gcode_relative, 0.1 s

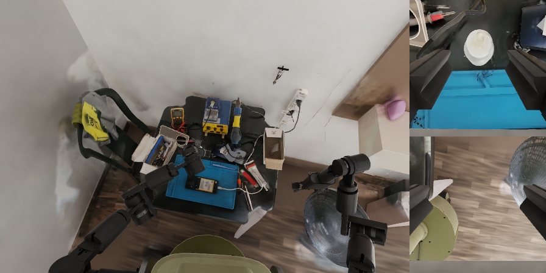R 406 -429 138, 3 -3 -100, 1 -100 3, 78. L 595 81 91, 41 -8 -91, -17 -98 1, 54. Camera 79 26 1257, 46 2 -89, 6 -100 1

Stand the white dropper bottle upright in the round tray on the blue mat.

T2 G91 G1 X2.3 Y0.7 Z-5.1 A-0.2 B0.0 C-0.1 S52.1
